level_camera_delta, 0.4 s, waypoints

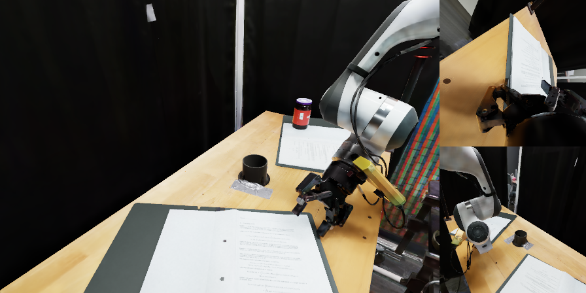R 202 433 384, -62 64 -45, -74 -67 6, 88. Camera 474, 0 50 87, 100 1 0

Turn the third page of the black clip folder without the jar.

R501500500500501500456
